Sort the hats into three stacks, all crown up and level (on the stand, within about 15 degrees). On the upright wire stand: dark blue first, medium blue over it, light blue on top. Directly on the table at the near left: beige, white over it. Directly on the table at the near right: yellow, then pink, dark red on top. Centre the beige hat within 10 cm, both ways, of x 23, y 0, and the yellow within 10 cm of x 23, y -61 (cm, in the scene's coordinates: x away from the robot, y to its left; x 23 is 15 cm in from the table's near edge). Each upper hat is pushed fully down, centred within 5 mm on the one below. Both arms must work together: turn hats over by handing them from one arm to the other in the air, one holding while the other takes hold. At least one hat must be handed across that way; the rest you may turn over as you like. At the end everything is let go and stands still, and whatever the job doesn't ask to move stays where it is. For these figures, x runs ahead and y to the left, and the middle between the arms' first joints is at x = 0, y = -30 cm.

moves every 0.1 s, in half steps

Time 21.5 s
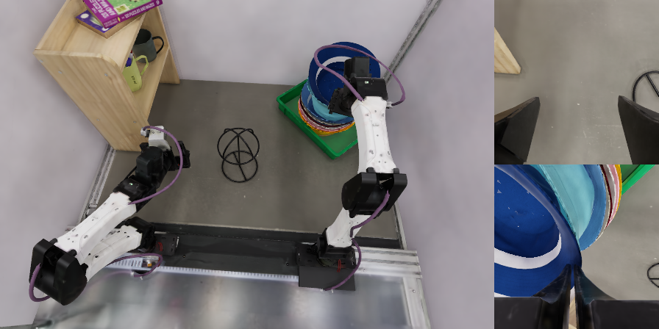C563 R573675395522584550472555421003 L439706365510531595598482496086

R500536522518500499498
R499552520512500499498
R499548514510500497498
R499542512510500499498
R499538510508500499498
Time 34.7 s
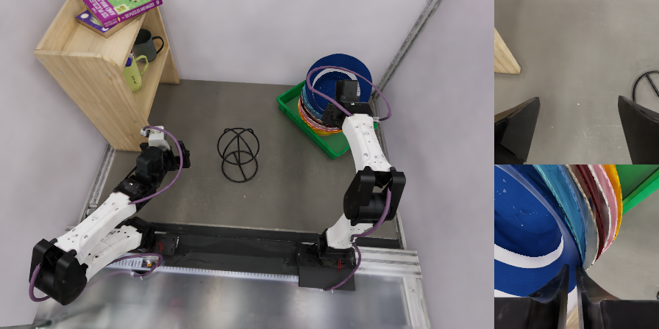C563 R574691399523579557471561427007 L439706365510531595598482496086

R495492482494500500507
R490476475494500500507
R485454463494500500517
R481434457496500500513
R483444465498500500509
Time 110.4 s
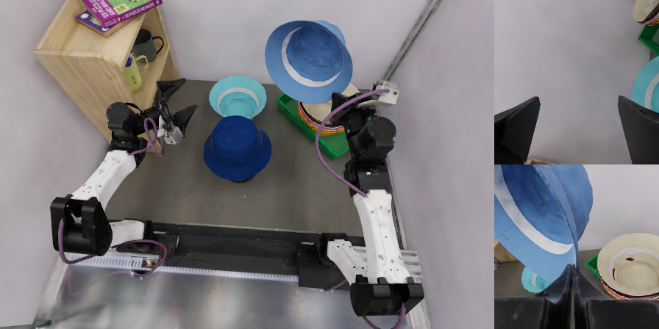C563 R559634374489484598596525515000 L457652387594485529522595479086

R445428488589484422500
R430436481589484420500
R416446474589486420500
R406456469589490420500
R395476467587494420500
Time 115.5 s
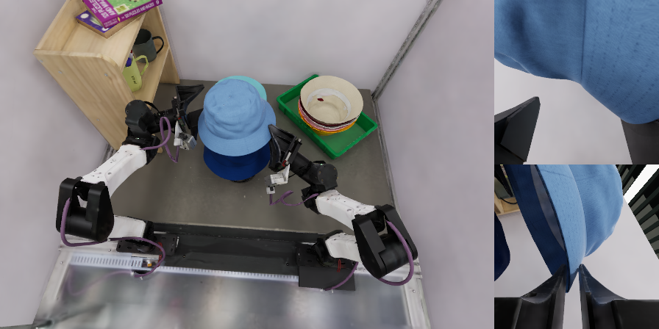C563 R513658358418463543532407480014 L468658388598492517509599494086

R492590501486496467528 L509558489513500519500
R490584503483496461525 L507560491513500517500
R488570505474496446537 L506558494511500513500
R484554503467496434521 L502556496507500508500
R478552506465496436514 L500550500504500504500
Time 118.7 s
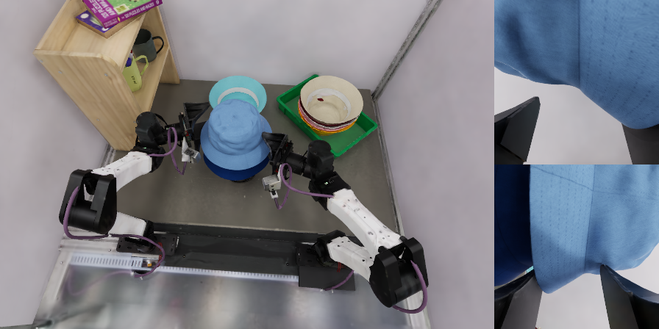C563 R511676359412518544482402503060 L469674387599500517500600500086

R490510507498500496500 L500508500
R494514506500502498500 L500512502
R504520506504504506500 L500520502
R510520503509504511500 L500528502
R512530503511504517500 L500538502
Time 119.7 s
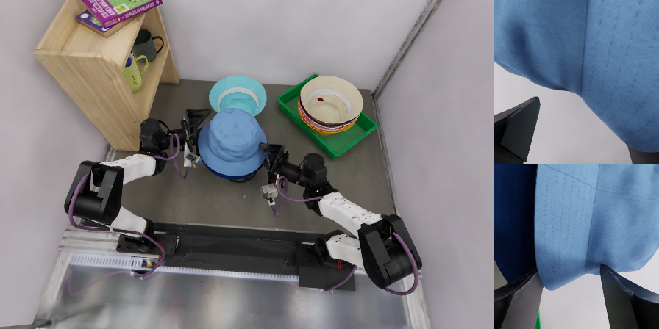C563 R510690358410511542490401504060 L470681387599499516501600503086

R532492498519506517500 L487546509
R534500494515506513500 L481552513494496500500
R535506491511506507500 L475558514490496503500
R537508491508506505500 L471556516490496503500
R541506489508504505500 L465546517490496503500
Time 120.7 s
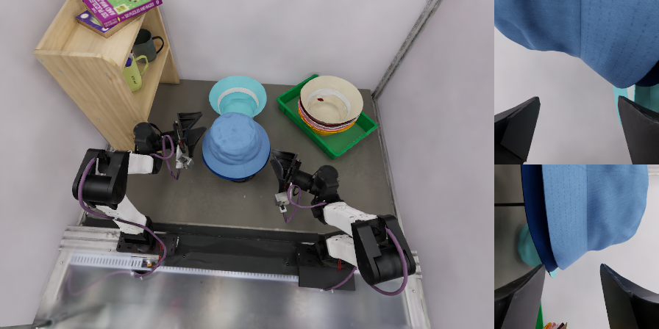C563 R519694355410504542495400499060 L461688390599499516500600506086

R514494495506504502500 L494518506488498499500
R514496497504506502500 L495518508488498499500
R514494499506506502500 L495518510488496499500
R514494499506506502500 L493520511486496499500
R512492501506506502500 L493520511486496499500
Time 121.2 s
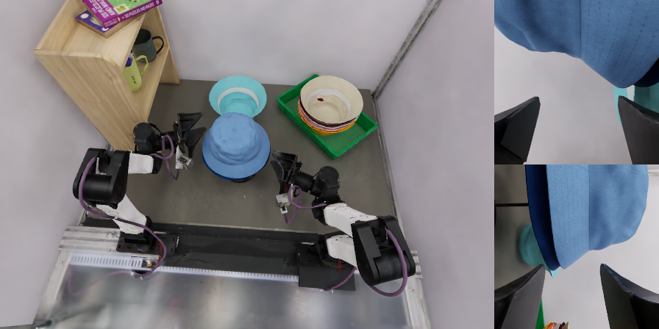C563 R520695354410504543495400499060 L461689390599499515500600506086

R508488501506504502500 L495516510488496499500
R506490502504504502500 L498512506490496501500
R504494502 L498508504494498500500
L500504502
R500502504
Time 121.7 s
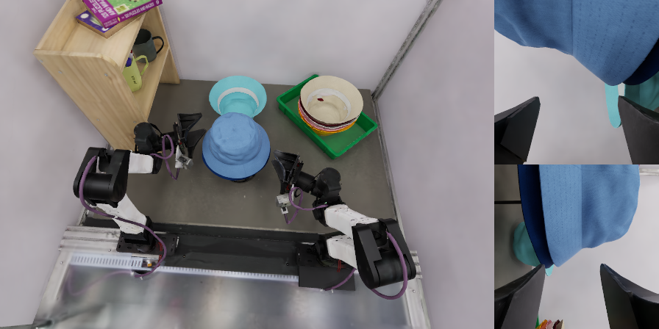C563 R521693354410502543496400496060 L461691390599500516500600500086

R500504504 L500496502
R500504504 L500496502
R500504502 L500496500
R500504502 L500496500
L500496500
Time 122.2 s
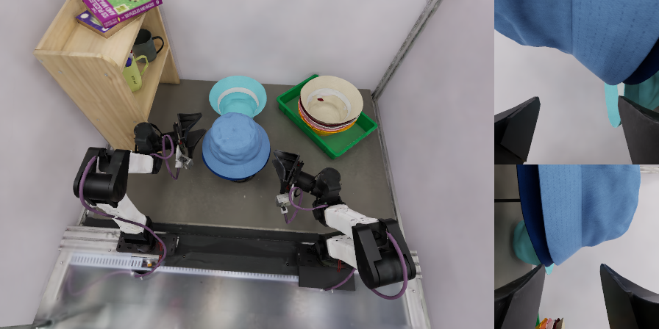C563 R521693354410502544496400496060 L460691391599500516500600500086

L500496500
L500496500
L500496500
L500496500
L500496500
L500496500
R523498490498500500500 L484488499500492498500
R547496483496502500500 L466480498500482498500
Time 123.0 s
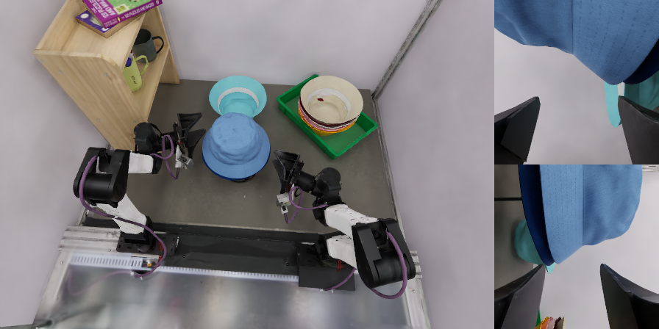C563 R523693355411502546496400497060 L460691391599500517500600501086

R555488486480510503500 L470436500491482491500
R541482489464510507500 L482398499481484483500
R526484498447512510494 L500368496468492476500
R527484512435516513494 L504352498462494473500
R538482521425524515492 L509364489456496473500
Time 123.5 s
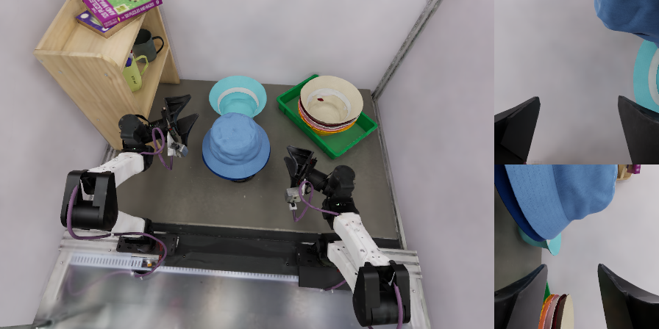C563 R531685355416506554501401513055 L456666390596490525510600500086

R546488525415530516500 L509384481452498473500
R550488529407536521494 L507426483454498479500
R548488529401540523500 L503454492459498483500
R542494529400544529495 L504490502467498488500
R536504530396546533500 L504506506473500492500
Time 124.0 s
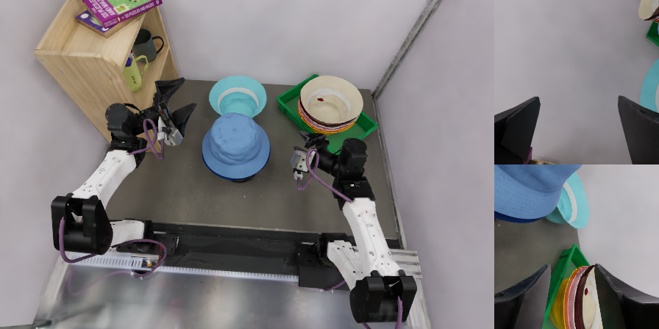C563 R539677362427525564520419555047 L457650387595485528520597485086

R526510528401550539500 L504512506482500495500
R516506529405552543500 L504506502488500497500
R504498530415556546500 L504504502492500497500
R494494534419558550500 L504502502494500496500
R489494537423560550500
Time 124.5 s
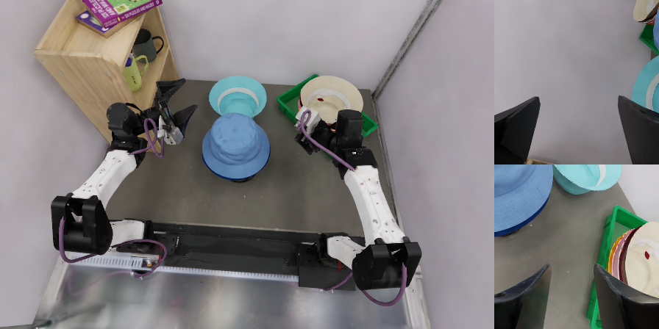C563 R541678371440545566557466575046 L457652387595485529521595479086

R487492541425562551500
R485486543429562551500
R483486541430562553500
R481484541432562553500
R479482540430562553500
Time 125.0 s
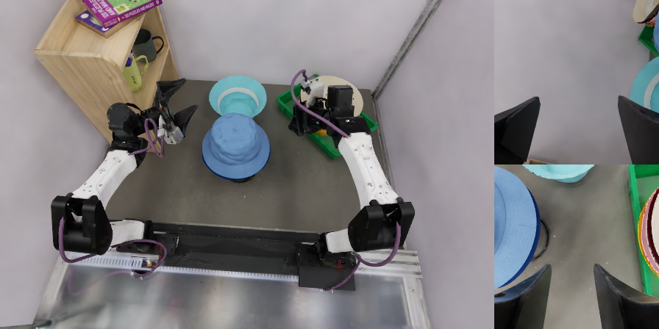C563 R539678383450559564584516551046 L458652387594485529522595478086

R475484540429562551500
R473486538429562551500
R461500541431564551500
R451512544431566549500
R432532555433568547500
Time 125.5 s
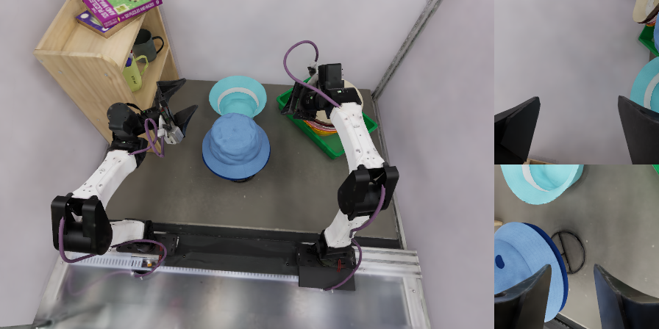C563 R533681395456570555585552502046 L458652387594485529522595478086

R418544566435572543500
R409558575439576538500
R403566579440578534500
R415566574454566527500
R429564567465552521500
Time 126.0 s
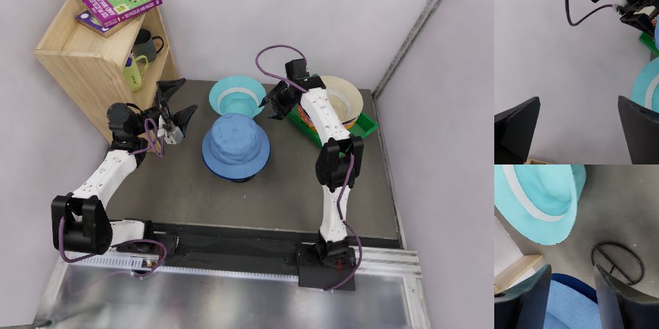C563 R516698410461581544564558449046 L458652387594484529522595479086

R450560554481534513500
R460554551493522509500
R467540544502510504500
R467526544508504503500
R474500536512500503500
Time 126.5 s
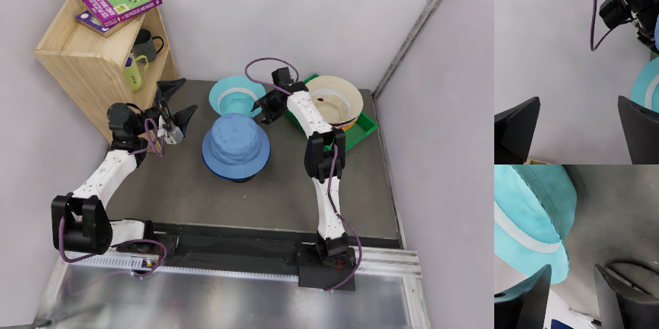C563 R510713416465585540555553436046 L458652387594484529522595479086

R482482525512500503500
R489470519512500503500
R489468515512498503500
R491470513510498501500
R491470511510498501500
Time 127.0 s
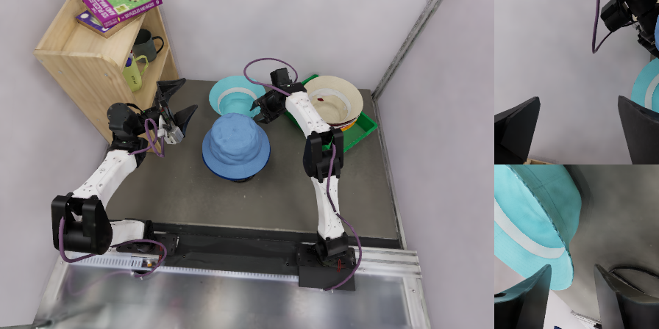C563 R509713418464584542554555436046 L458652387594484529522595479086

R493472509508498501500
R494482504506498502500
R496488502
R500492500
R500492500
R500492500
R500492500
R500492500
R500494500
R500494500
R500494500
R500494500
R500494500
R500494500
R500494500
R498494498
R496494496500498500500
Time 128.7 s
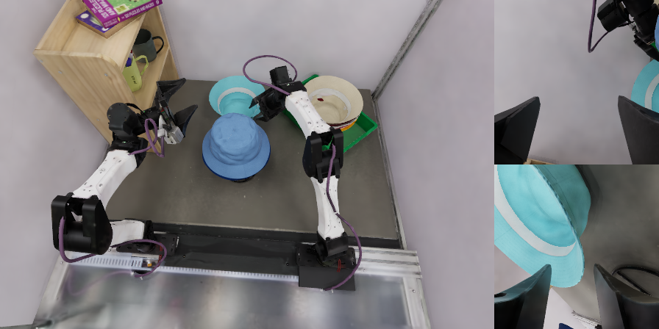C563 R508711419464582544554557438046 L458652387594484529522595479086

R496496498500498500462
R496494496500498500462
R496498496500498500473
R498504494
R498504494
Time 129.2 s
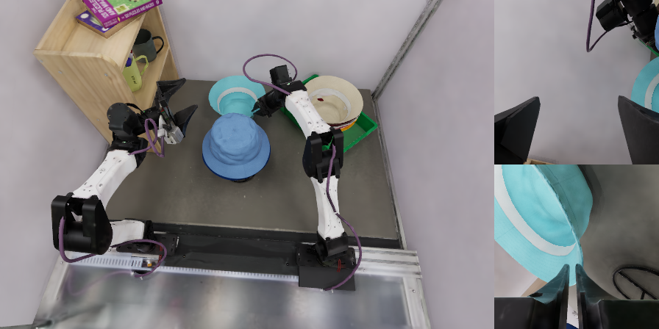C563 R508710420464582545554558438006 L458652387594484529522595479086

R498504494
R498504494
R494514500
R490526507
R491528511
R491532513
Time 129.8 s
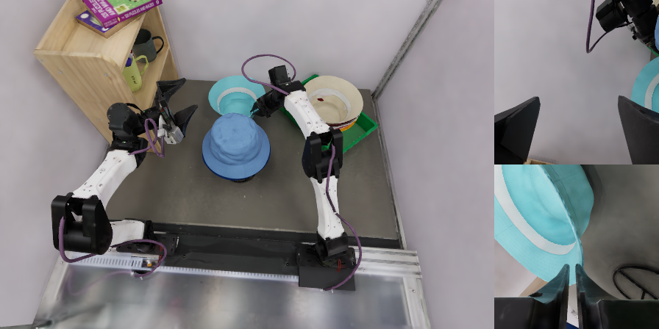C563 R507710419463582545554558439006 L458652387594484529522595479086

R493532513
R495532512
R497534512498500498494
R497534512496502498494
R497534512
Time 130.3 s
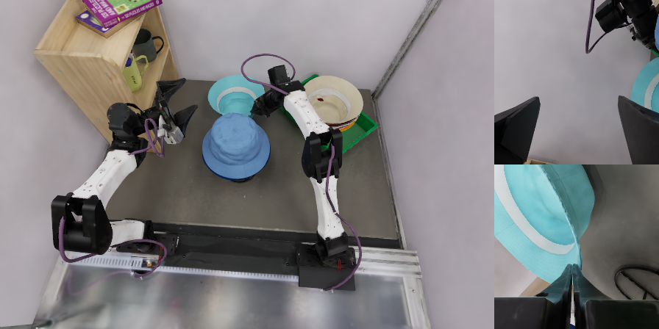C563 R506710420463581545554559440000 L458652387594484529522595479086

R499532510
R500530502
R500526500
R502504496
R506482494
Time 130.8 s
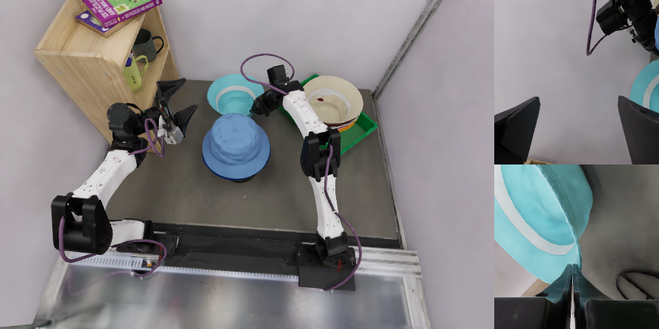C563 R506711422463581545554559440000 L458652387594484529522595479086

R513442483502500506500
R518406473511500511500
R522390468515500515500
R522370466521500519500
R515374481523500518500
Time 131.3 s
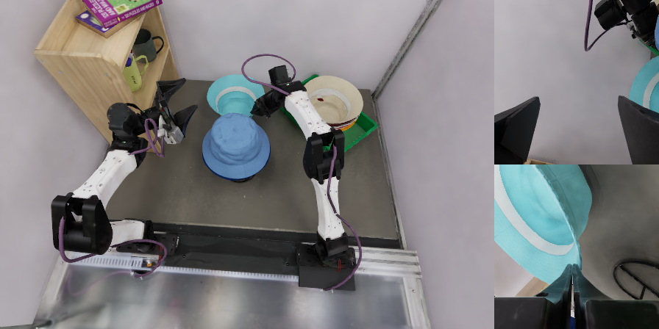C563 R507707417461580545554560440000 L458652387594484529522595479086

R512392493521500517500
R510414499517502513500
R510434497511502511500
R510438495511502509500
R510438493511500509500
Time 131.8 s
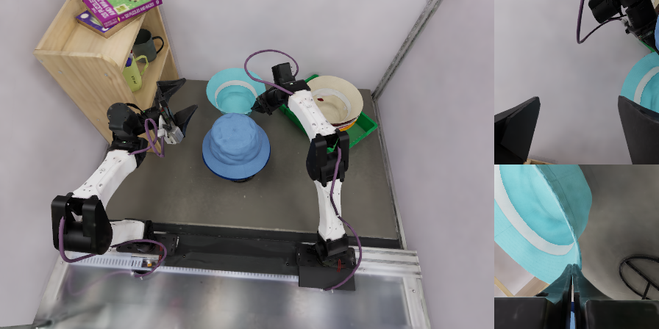C563 R507702418459577548552563443000 L458652387594485529522595479086

R510440495511502507500
R506442498511502507500
R502454500508500505500
R498480498
R498506498
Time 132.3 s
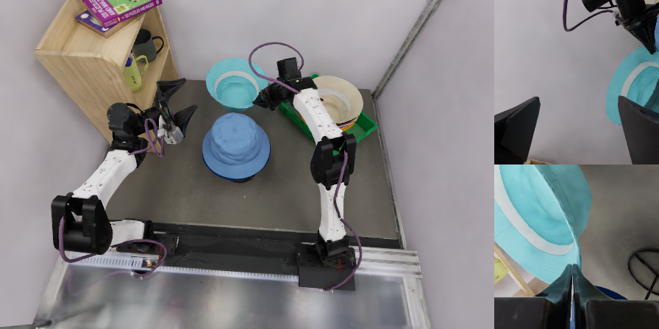C563 R508693417456572553549569447000 L458652387594485529522595479086

R500516500
R500516502
R500516500
R500516502
R500514500
R500514502
R500514500
R500514500
R500514500
R500512500
R500510500
R500504500
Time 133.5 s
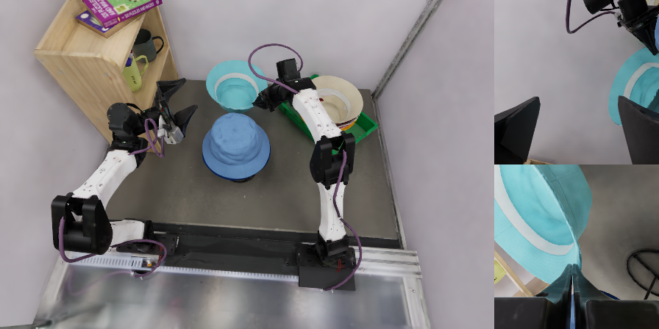C563 R508695417456573552549568446000 L458652387594485529522595479086

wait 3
R500496502
R500516504498502496500
R501536508493502492500
R501558510489502491500
R501568512487500487500
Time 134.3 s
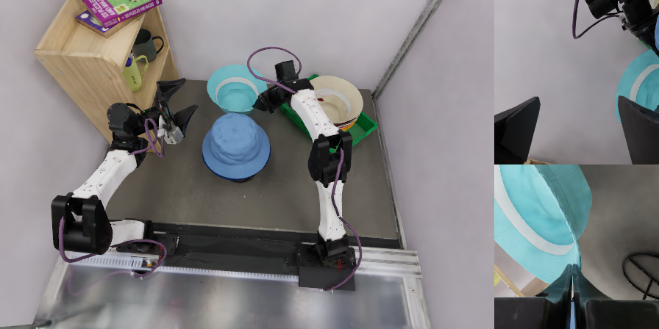C563 R508701418458577548551564442000 L458652387594485529522595479086

R503552510491500489500
R502536506497500492500
R504524504502500494500
R502512504504500496500
R502520502504498496500
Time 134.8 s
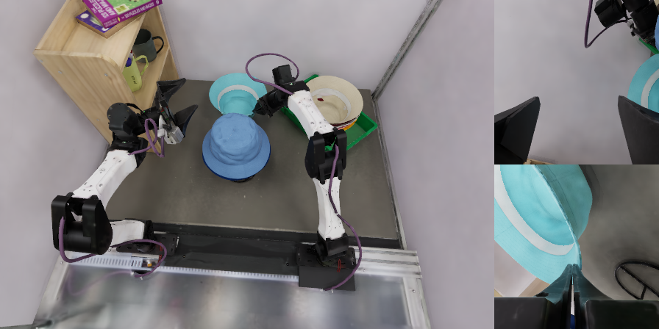C563 R509708419460580545552560439000 L458652387594485529522595479086

R502526502
R502530502
R502522502504498496514
R500510504506498496513
R500508504506498496512
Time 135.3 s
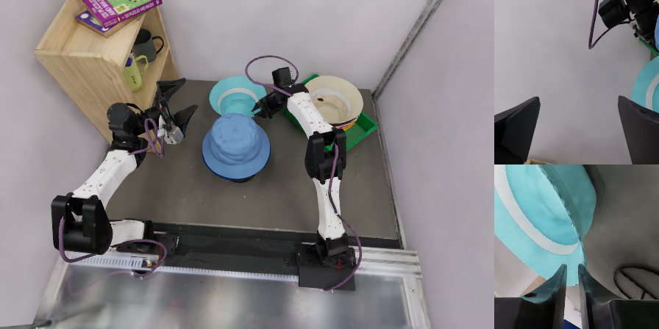C563 R508710419460580545552560439012 L458652387594485529522595479086

R502510500
R504510498
R504512498
R500514498500498494500
R496514500498498494500
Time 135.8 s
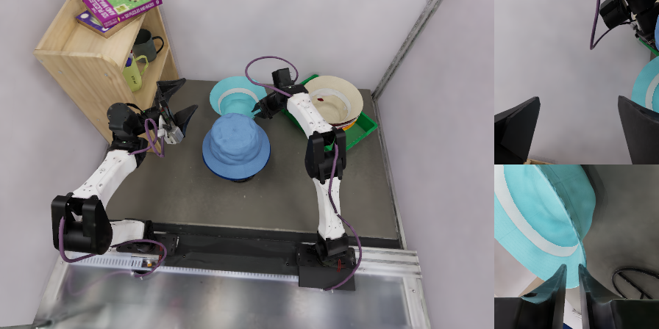C563 R509711419461580546553560440013 L458652387594485529522595479086

R492514505496500494500
R488516505493500492500
R488514503494500494500
R490510499496498496500
R492504495
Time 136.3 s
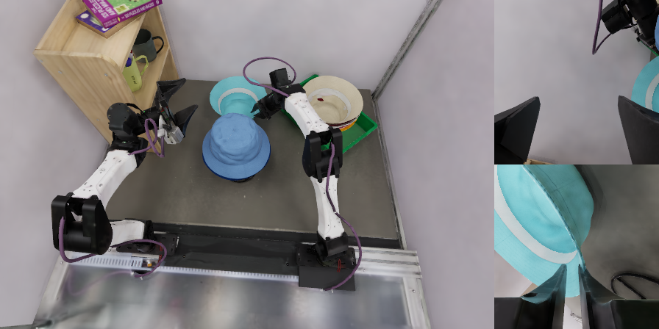C563 R508714421463581545554558439013 L458652387594485529522595479086

R494500496
R494500496498500498487
R494500496498500498487
R494500496498500498493
R494500496
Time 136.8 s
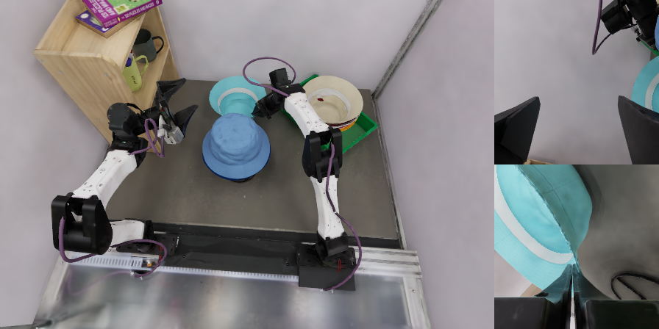C563 R508714421463582545554558439000 L458652387594485529522595479086

R496500496
R496502498
R498502498
R498502498
R498502498
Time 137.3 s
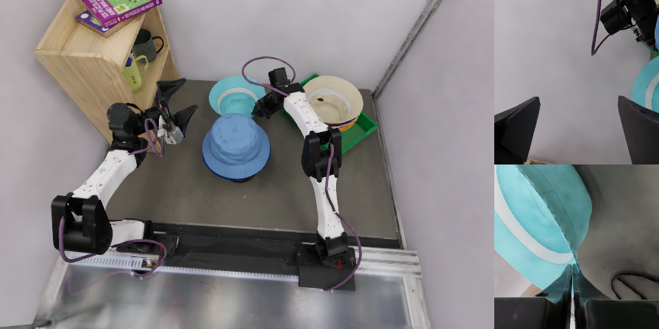C563 R508714421464582544555557439000 L458652387594485529522595479086

R498502498
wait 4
R502478494502500504500
R505454492506500506500
R511404483515498513500
R518354475523498518500
R528298466538496521500
R534250470554494522500
R540230473566492521500
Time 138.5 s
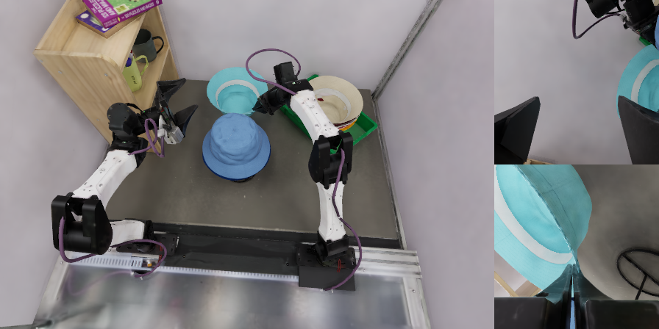C563 R509694415458575551552566445000 L458652387594485529522595479086

R544236477570492519500
R548258469579490510500
R545278459584488504500
R542304447598488495500
R540312443612488490500
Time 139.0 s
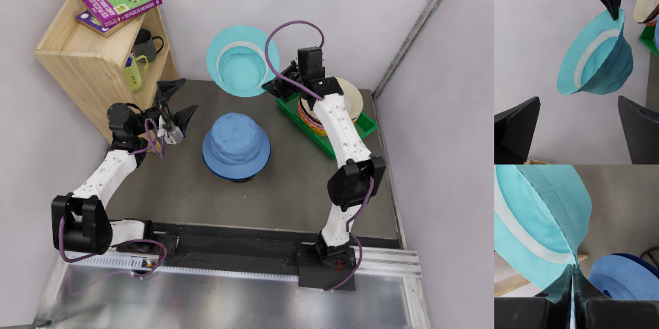C563 R515660406452550572551583477000 L458652387594485529522595479086

R538336441621490485500
R536350445629492481500
R532364448633496479500
R530368448637498476500
R532368442639500476500
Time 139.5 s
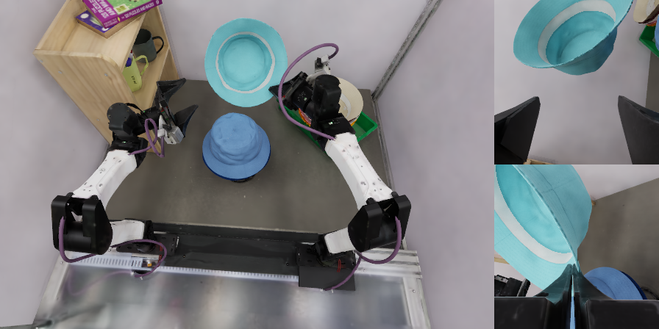C563 R520650394449511585561575527000 L458652387594485529522595479086

R533362433641500476500
R529362426640504472500
R524364414640504468500
R518374409638508462500
R517386407633514458500
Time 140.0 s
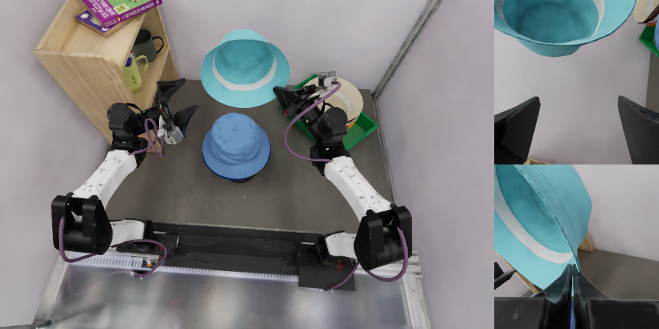C563 R521641385444468577570532564000 L458652387594485529522595479086

R509400407629522453500
R503412408623528449500
R495426408618536445500
R494436412612542444500
R496446418608546444500
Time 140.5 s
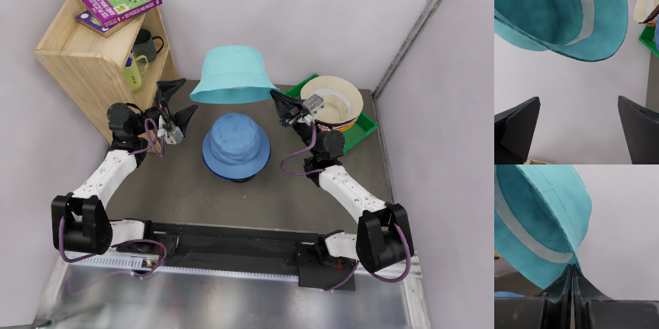C563 R516636375436449558576470557000 L458652387594485529522595479086

R498454422606550444500
R499460426604552446500
R499464428602552447500
R499466430600552447500
R501468432601552449500
